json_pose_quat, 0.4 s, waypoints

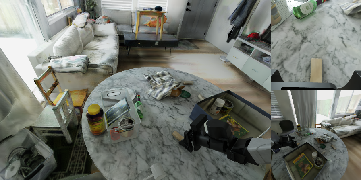R 399 20 12, 82 4 -57, 5 -100 0, 47. Camera 295 453 604, 59 -51 -63, -61 -79 6
{"arm": {"position": [0.399, 0.020, 0.012], "rotation": [0.012, -0.886, -0.023, -0.464], "gripper": 0.047}}

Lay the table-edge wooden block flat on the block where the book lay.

{"arm": {"position": [0.388, 0.031, 0.093], "rotation": [0.013, -0.879, -0.037, -0.475]}}
